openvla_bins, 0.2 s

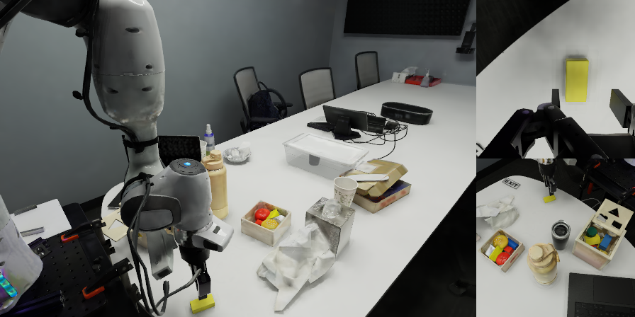R -97 320 701, 1 89 45, -37 -42 83, 56. Camera 675, -2 -89 -45

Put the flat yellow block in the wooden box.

128 128 128 128 128 128 161
